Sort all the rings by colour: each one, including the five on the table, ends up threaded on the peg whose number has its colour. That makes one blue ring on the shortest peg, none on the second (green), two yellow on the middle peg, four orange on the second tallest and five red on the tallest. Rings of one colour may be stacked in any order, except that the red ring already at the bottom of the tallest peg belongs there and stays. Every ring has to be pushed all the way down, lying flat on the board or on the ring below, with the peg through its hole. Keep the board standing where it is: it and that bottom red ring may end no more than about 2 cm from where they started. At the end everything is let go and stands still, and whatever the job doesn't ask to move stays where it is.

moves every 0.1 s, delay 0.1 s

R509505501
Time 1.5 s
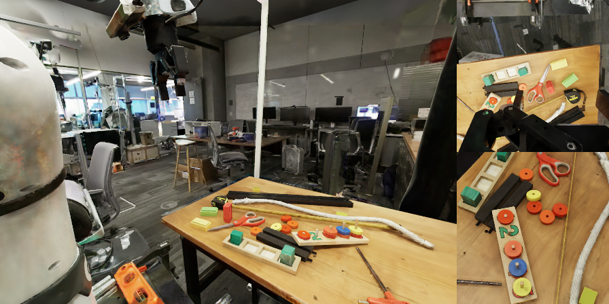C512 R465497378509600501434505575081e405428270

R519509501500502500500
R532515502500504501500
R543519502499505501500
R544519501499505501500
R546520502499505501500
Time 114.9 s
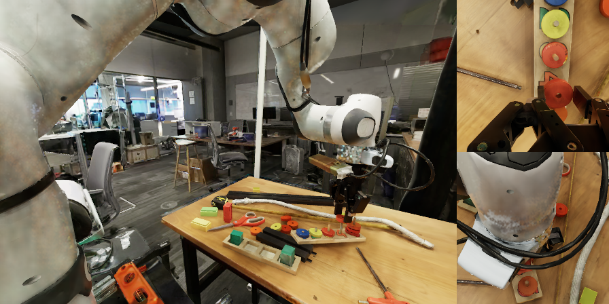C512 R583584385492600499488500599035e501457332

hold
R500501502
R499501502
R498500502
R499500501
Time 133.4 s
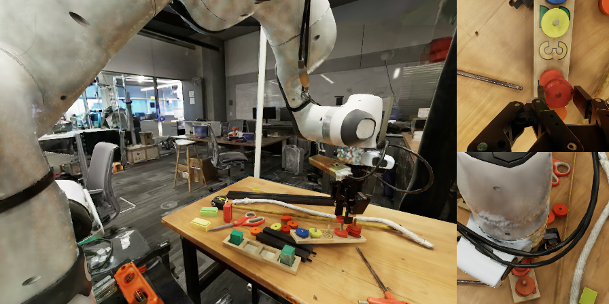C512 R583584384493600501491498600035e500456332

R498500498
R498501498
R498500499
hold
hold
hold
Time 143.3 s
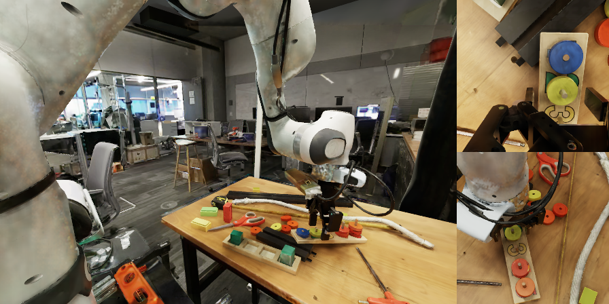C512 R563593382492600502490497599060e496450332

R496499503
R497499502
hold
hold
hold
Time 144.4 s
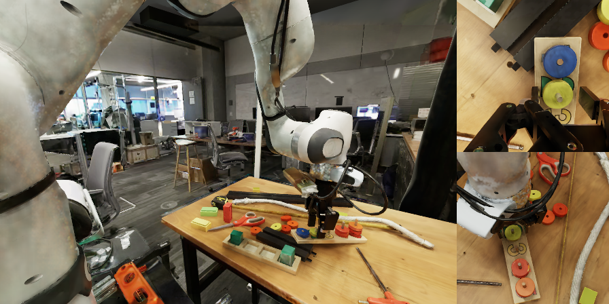C512 R562593383491600503493497600044e495449332

R501500499500499500461
R500501499500499500465
R500501499500499500465
R500501499500499500465
hold
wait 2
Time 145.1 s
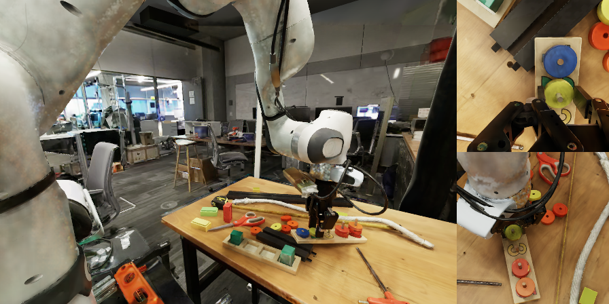C512 R562593383491600503492497600035e495449332

hold
R498497498
R494493496499500502490
R495489496
R496485497
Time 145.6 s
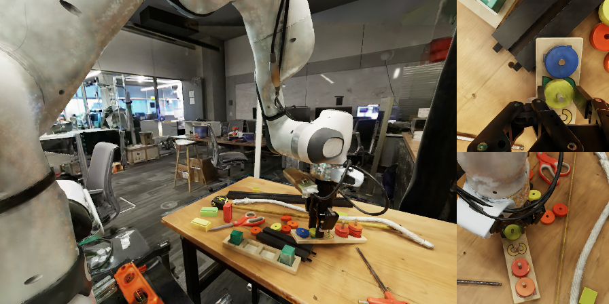C512 R562593382491600503492497600035e495449331

R497483497
R497481498
R497481498
R496481498
R499480498
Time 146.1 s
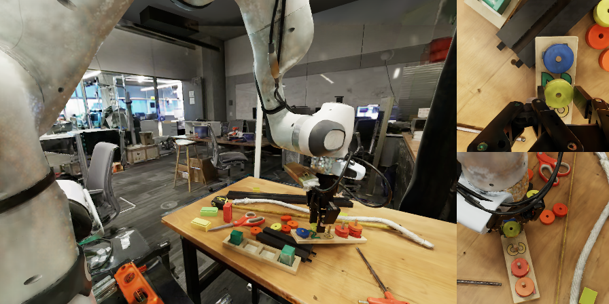C512 R562588382491600503492497600035e494446330

R501478498
R515477500499500501490
R525477503499500500490
R526481504
R528492505499500499490
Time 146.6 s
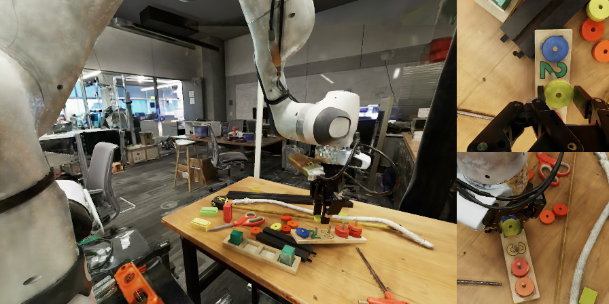C512 R566581382492600503492496600035e492444329

R526501505
R524508505
R518515504
R514518503
R510519502
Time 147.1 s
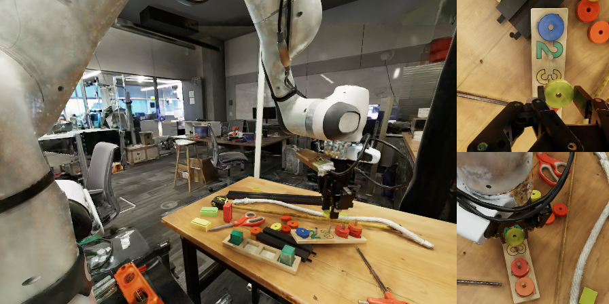C512 R572579383494600504493495600035e494446329

R509518502
R509516502
R509514502
R507511501
R505509500498499500490
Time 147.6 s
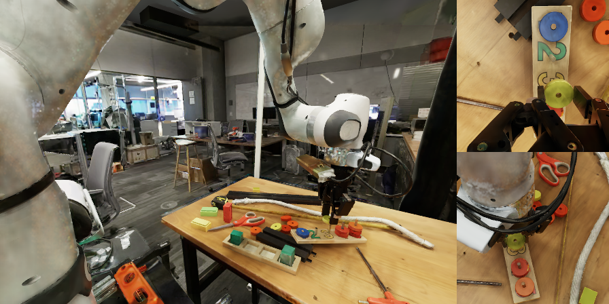C512 R572584383492600504493496600035e496448330

R506507500
R506506501
R507506501
R507506501
R507506501
R507506501
R507506501
R505504501
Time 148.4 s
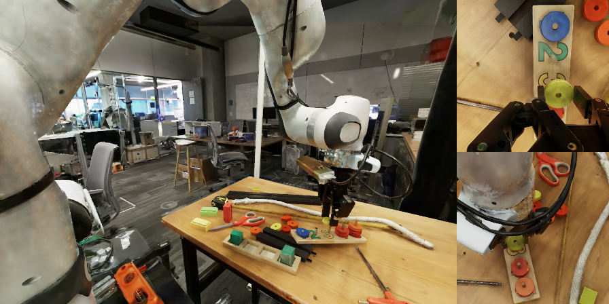C512 R572585383492600503492496600035e496449330

R503503501
hold
hold
R498498500
R498498499
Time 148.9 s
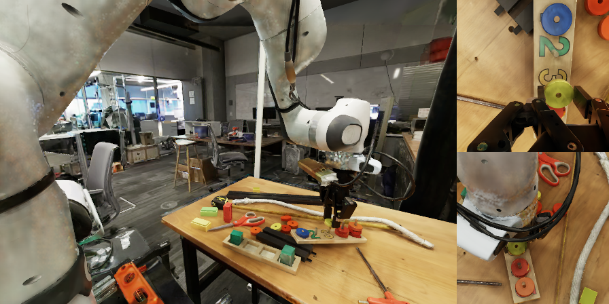C512 R574586384492600502491497600035e497451331

R498498498
R499498498
R499498499
R499498499
R498498500
R498498500
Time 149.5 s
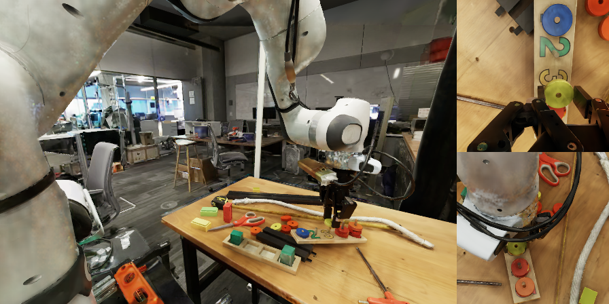C512 R574586383492600502492497600035e497451331

R498498500
R498498500
R498498500
R498498500
R498499500
R498499499
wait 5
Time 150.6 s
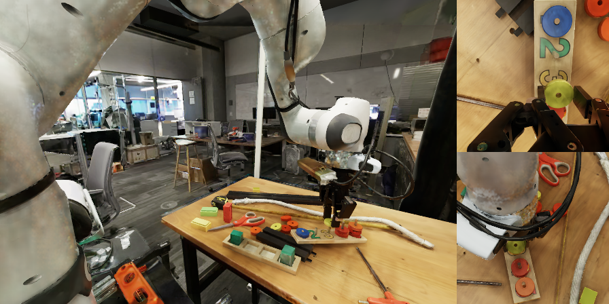C512 R573586383492600502492498600035e497451331

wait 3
R501501501
R501502501
R501503501
R501504501
R501505501
R501506501
R501507501
R502507502
R502509501
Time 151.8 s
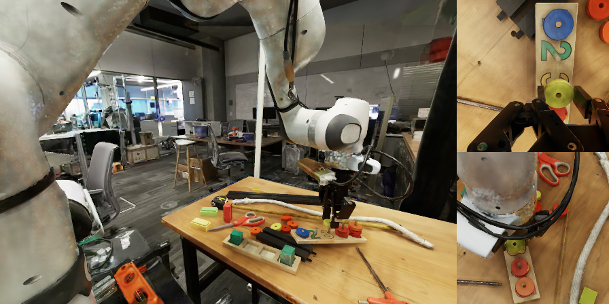C512 R572586383492600501492498600035e497450331

R503512500
R503513499
R502516499
R500500500
hold
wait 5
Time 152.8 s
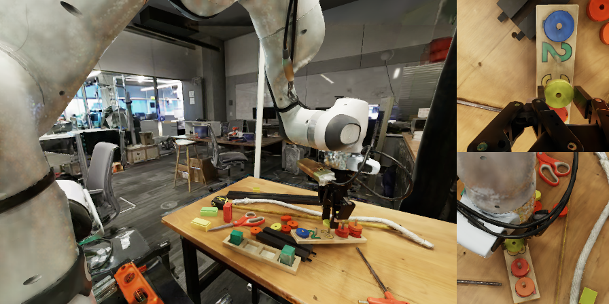C512 R572586382492600501492498600035e497450331

hold
hold
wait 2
R501497500
R502493501
R502496501
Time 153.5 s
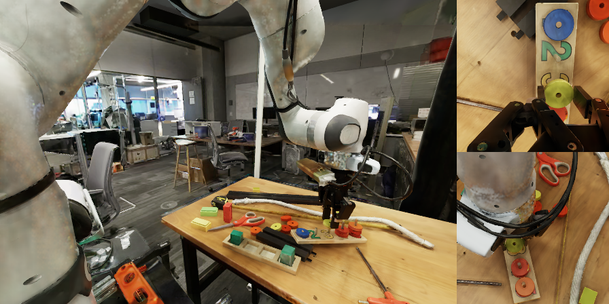C512 R572586383492600502492497600035e496450331

R503499502
R501502501
R501502501
R501502501
R501502501
R501502501
R501502501
R501502501
R501502501
R501502501
R501502501
R501502501
R502502501
R502502501
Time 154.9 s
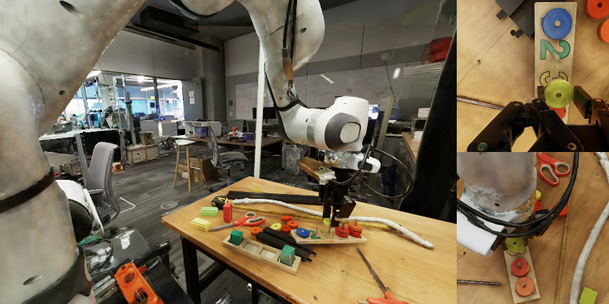C512 R573585383492600502492497600035e496450331

R502501501
hold
hold
hold
hold
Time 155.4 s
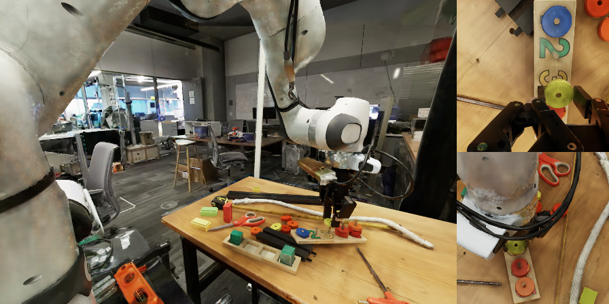C512 R573586383492600502492497600035e497451331

hold
R499501499
R498502499
R498503499
R498504499
R498504499
R498504499
R498504500
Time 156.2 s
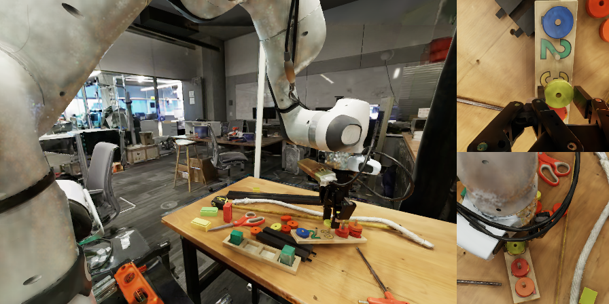C512 R573587383492600502492498600035e497451331

R499504500
R500505499
R502507499
R503508499
R503510499
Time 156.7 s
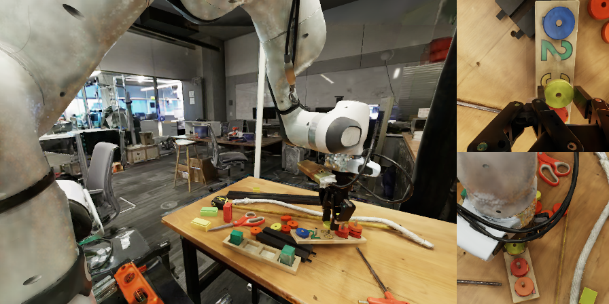C512 R572588383491600501492498600035e498452331

R503511500
R503510501
R503510502
R503511502
R503510502
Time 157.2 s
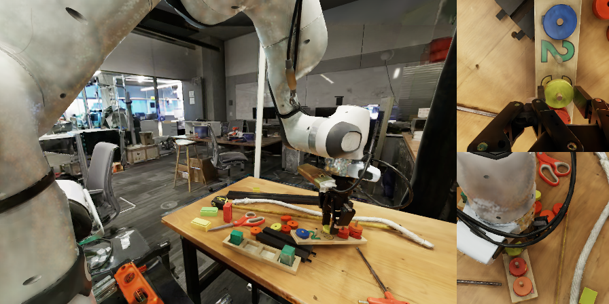C512 R572591382490600501492498600035e499453332

R503509502
R503508502
R503507503
R503507503
R504507503
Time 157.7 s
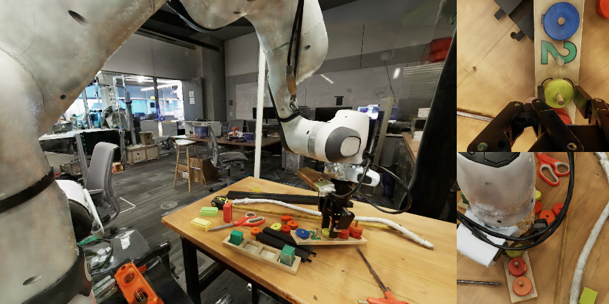C512 R572593382490600501492498600035e499455332

R504507503
R503506502
R500500500500500500490
hold
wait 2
R500500500500500500514
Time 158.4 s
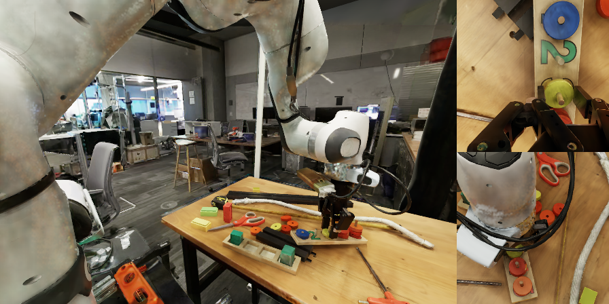C512 R572594382490600501492498600035e499455332

R500500500500500500513
R500500500500500500513
R500500500500500500507
hold
hold
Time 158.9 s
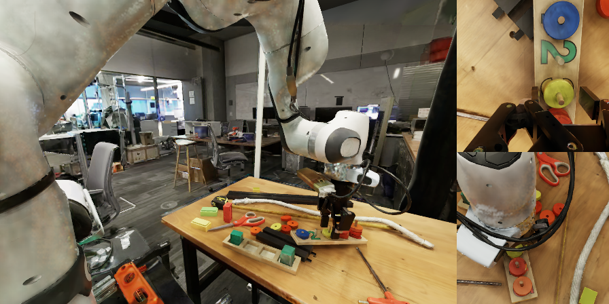C512 R572594382490600501492498600048e499455332

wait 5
R500490499
R499481498500500501500
R495469499499497499500
R491460500499494497500
R478459504498488494500
R463462507496483491500
R463473504496485492500
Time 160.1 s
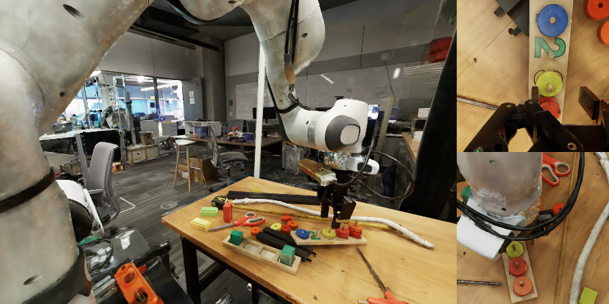C512 R572585385492600501487498599048e496451332

R461480505497484489500
R463485504497482487500
R463489504497480484500
R460490507497479483500
R457492508497478483500
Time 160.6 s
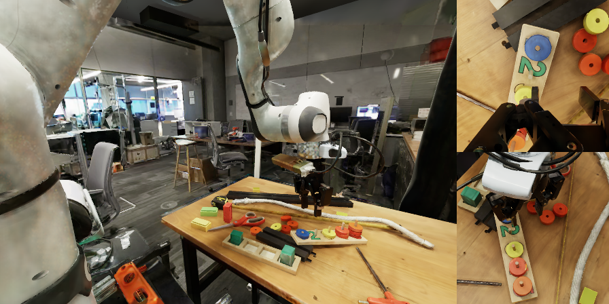C512 R560581391504600496465505594048e487442334

R454494509497478484500
R452497509497478485500
R452499510498479486500
R463498506499485490500
R466501505500487492500
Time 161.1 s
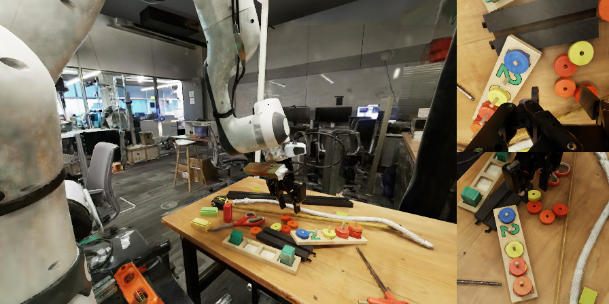C512 R546582396523597494443518580048e476438340

R471502505501489493500
R474504505501490494500
R476504504501492495500
R481508503502494497500
R487511502502495498500
